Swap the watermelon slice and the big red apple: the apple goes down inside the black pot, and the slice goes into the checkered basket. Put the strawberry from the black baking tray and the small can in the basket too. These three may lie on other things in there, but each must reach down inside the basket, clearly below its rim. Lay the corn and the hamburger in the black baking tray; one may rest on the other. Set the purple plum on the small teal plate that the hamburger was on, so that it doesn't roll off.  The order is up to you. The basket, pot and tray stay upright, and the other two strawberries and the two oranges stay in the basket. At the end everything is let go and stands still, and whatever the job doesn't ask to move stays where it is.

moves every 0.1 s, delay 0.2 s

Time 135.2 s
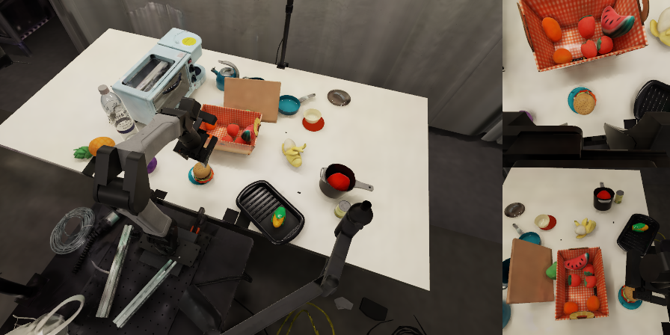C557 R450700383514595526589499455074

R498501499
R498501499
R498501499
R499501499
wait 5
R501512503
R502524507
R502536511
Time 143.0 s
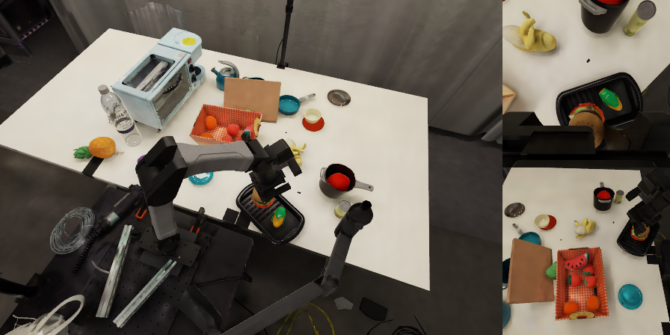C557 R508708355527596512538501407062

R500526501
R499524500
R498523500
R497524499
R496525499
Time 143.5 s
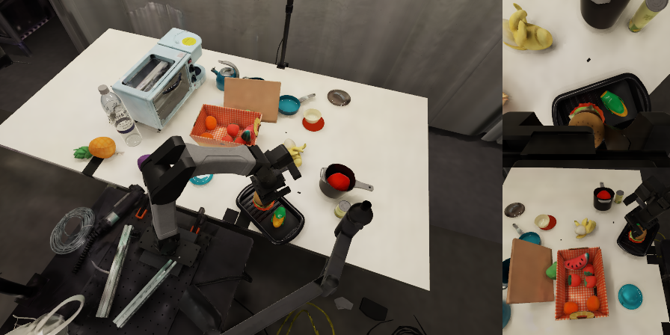C557 R509715355528595512538501407062

R496525498
R496523498
R496519498
R496517498
R495515498
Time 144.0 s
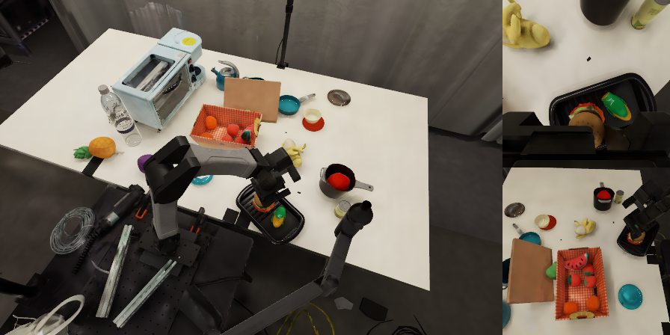C557 R509718355528595512538501407062

R495515498498501502500
R494516497498502502514
R494514497498501502513
R496508498499501501509
R500502500
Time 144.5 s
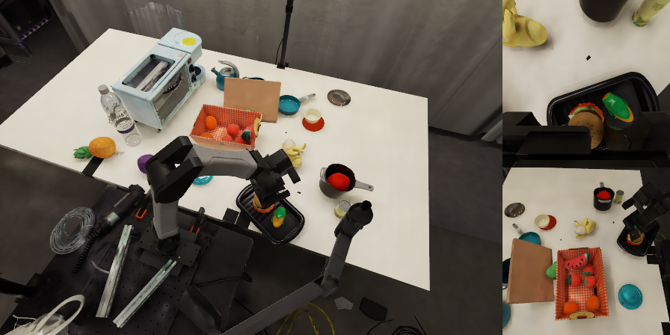C557 R509721355527595512537501407070

hold
hold
hold
hold
hold
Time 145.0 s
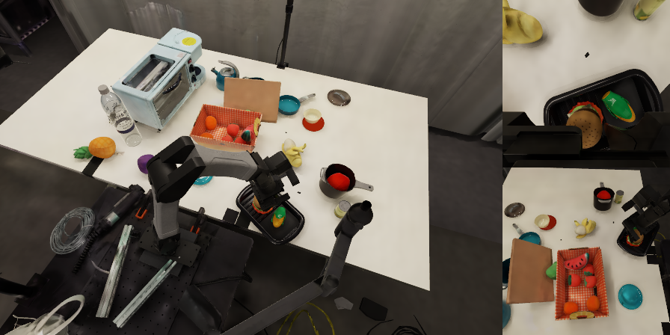C557 R508722355527596511536500407074

hold
R499484500
R499469500
R502446499
R508425500
R521431497504496492495
R528449491505491488495
R520474485503491492491
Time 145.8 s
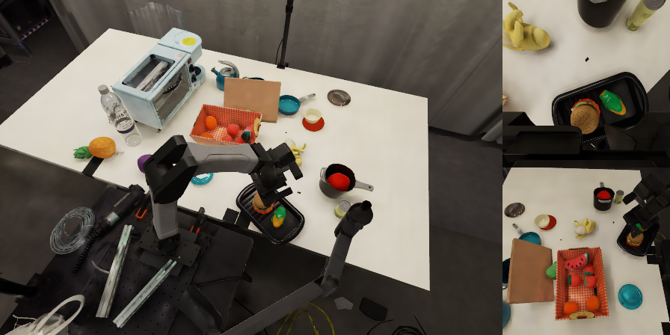C557 R511710356528595511536500407073

R525489485503490493495
R535491490505489491500
R545491492507487488500
R541492496506489489500
R543494497506489489500
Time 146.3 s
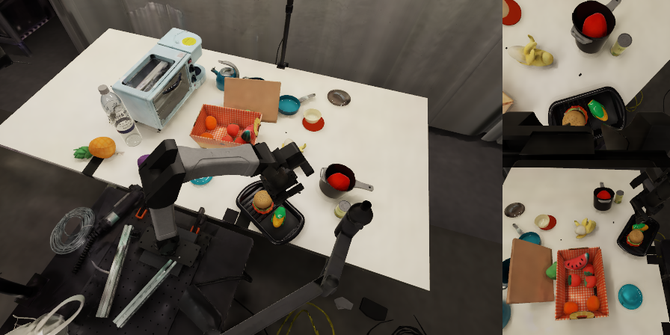C557 R520703349536592517542500409062

R545494498506489490500
R551495496507489489500
R543495495506492490500
R542496494506491490500
R543496496506490490500
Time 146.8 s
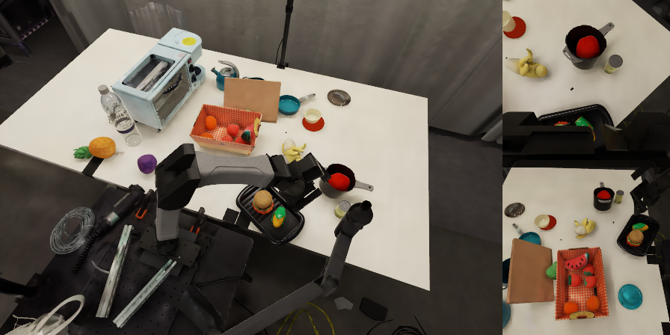C557 R535704345542587525549501413062

R550497495507489488500
R542496495506491489500
R541496494507490489500
R540495497507489489500
R542494498507489489500
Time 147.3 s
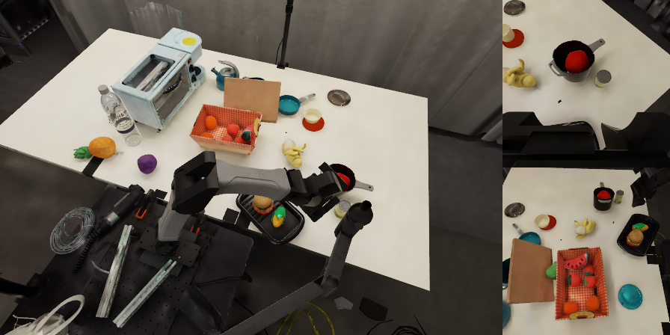C557 R548707341547582533555502417062

R537494496506491490500
R529494498505492491500
R524493499505493492500
R521493500504493493500
R520493500504494494500
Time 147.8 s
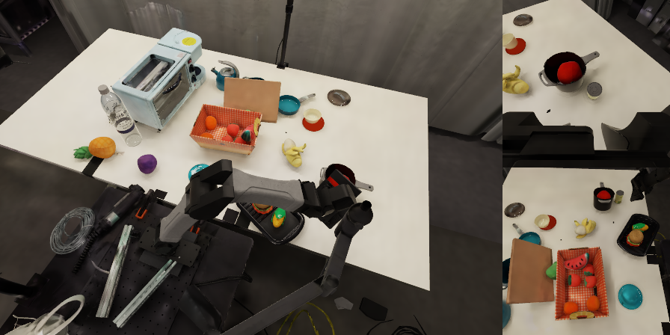C557 R560709338551575542561502421062

R519494498503495494500
R517494498503496494500
R516495498503496495500
R516495498503496495500
R515494498502496495500
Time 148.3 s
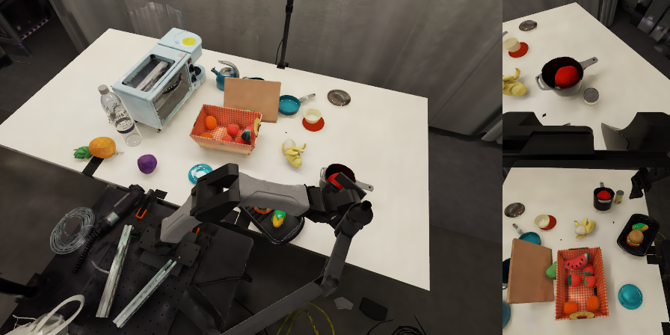C557 R564709338552572546564503424062

R512494498502497496500
R509493499501497496500
R508493500501497496500
R508494499501498497500
R507494499501498497500
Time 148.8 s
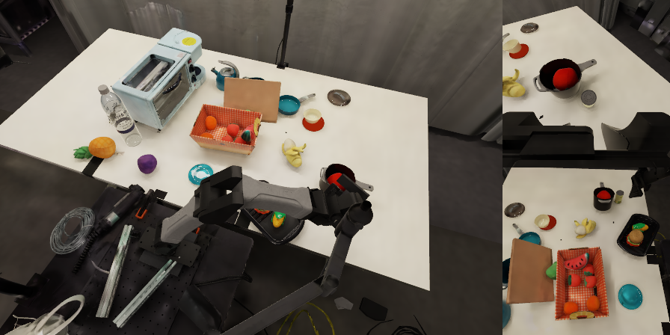C557 R566709337552570548566503425062

R506494499501498497500
R503497499
R502499500
hold
hold
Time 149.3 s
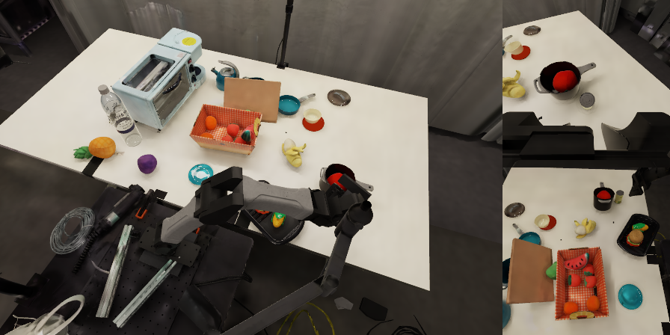C557 R568708337553569550567502426062

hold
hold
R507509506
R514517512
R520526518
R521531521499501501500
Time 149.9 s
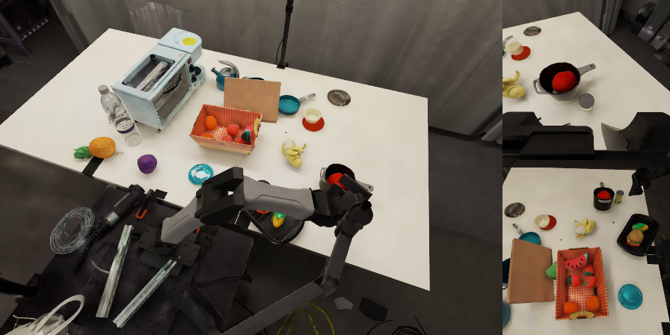C557 R570708337554568550568501426062

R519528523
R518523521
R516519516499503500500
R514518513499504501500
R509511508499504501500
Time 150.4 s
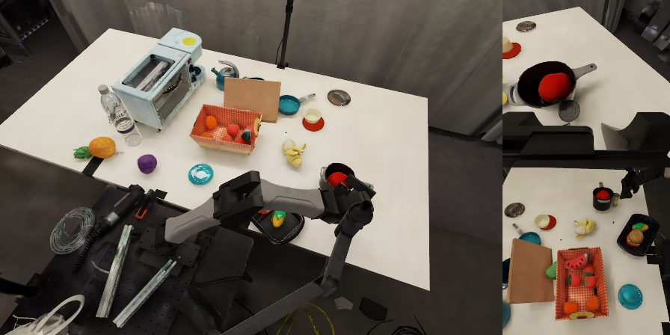C557 R578719344553568551569501427062

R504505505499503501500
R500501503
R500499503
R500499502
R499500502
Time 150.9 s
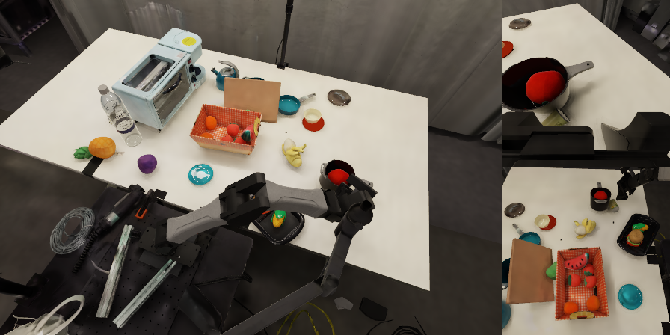C557 R581723346553568550568501427062

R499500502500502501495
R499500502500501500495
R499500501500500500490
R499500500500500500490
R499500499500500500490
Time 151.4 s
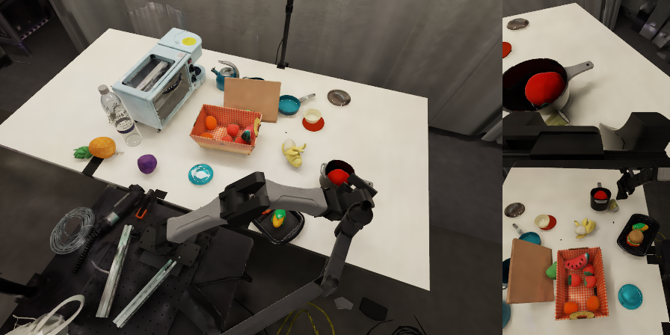C557 R581723346554569549567501425054

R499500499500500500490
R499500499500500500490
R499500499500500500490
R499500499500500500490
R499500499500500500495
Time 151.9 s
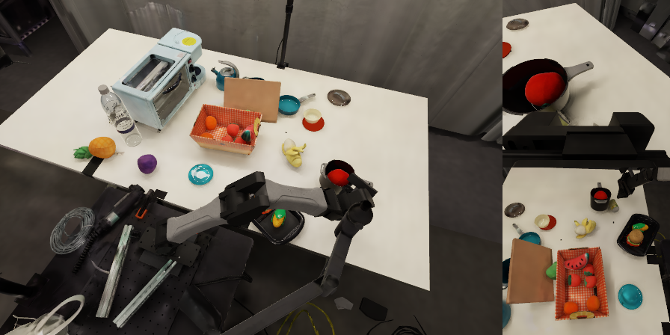C557 R581723347554569549567501425029

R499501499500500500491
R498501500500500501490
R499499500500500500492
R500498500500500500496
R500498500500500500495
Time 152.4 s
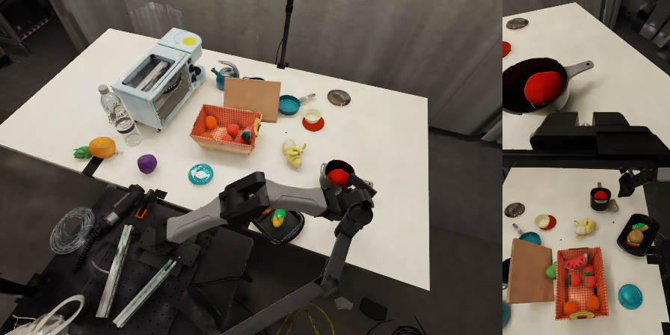C557 R581724347554569549567501425006

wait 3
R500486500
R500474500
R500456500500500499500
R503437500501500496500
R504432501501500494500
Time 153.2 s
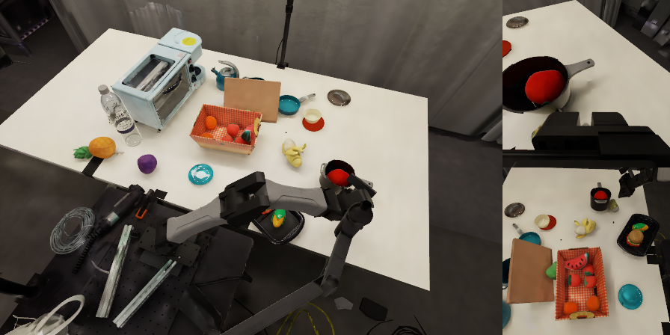C557 R580724346552570549566502425000

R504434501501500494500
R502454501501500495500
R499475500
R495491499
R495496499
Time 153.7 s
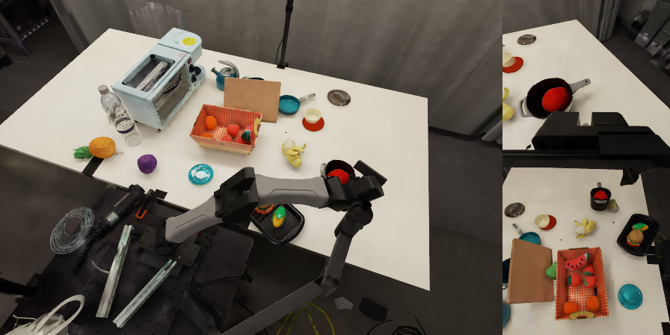C557 R583705347557566549566498425000

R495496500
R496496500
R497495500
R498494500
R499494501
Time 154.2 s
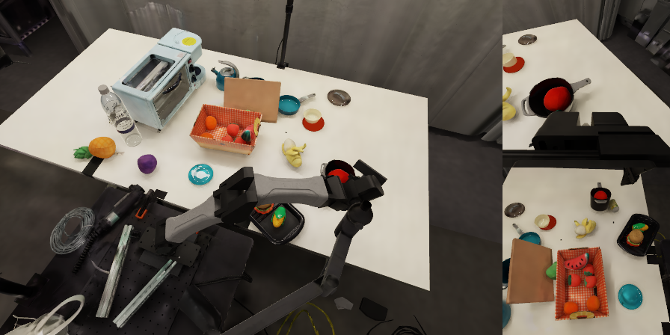C557 R582705347556567549566499425000

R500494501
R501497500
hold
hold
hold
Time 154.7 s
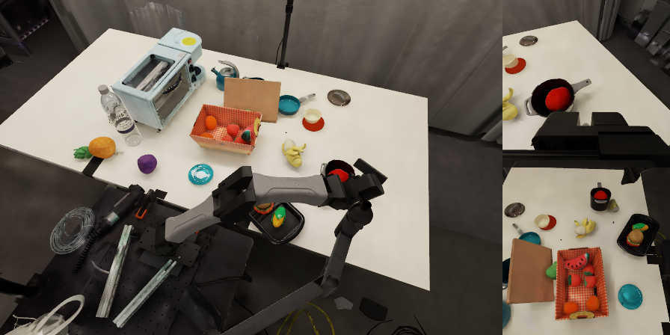C557 R581703347556566549566499425000

R495502499500495500540
R491503497501490500540
R483504495502483500540
R479504492502480500527
R482502490502483499515
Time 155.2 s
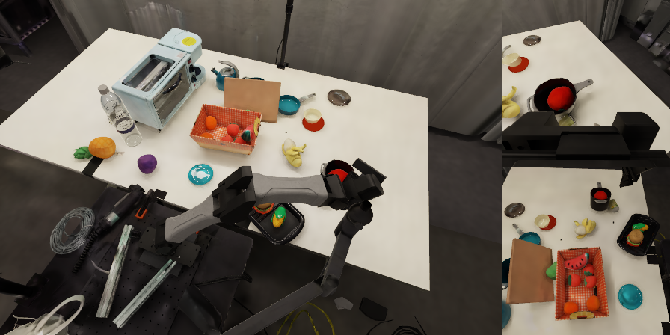C557 R580703347554566552570500428041

R484500491502484499500
R485500495502484498500
R486500498502484498500
R487499499502486498500
R490499498501489498500
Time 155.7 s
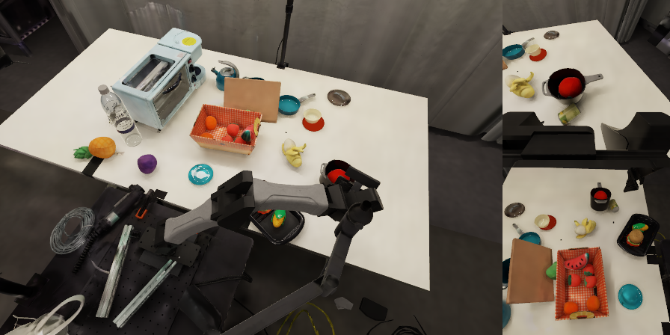C557 R574705344543565563581502442061

R491499497501490498500
R492499496501490498500
R492498495501490498500
R496498495501492498500
R500497496501495498500
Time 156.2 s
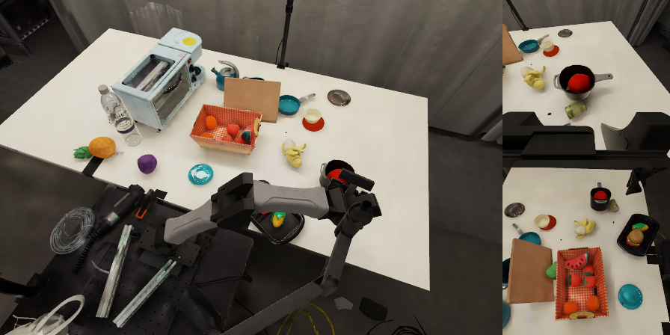C557 R569705344535564568588503452061

R503497498501497497500
R503499499501498498500
R503500499
R503501498
R504501498
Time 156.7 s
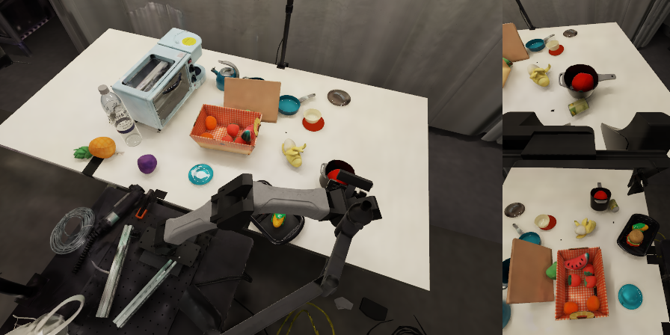C557 R568704343532564570590503456061

R504501498
R503503498
R501506500
R499508501
R499509501
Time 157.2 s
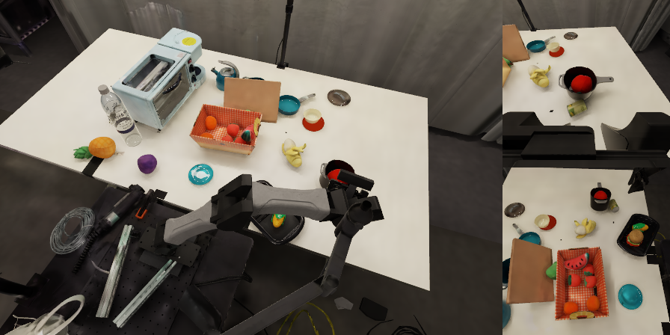C557 R569702343533562571590501457061

R499508501
R499506501
R499504501
hold
hold
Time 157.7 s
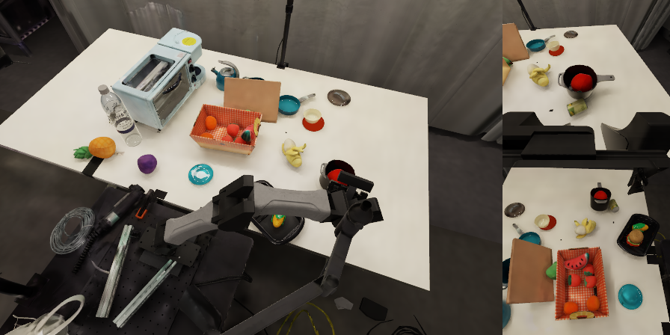C557 R569704343532563571590502457061

hold
R500494501500505500500
R500488500501511499500
R498483501501518499500
R500471500501525496500
R506460504500528491500
R510457507500530488500
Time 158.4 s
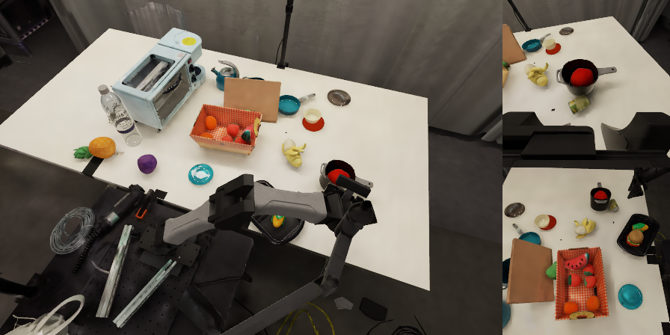C557 R565709342534565568585509449061

R509465508501531488500
R505475508501533489500
R499486507501534491500
R496491508501534491500
R494493510501535490495
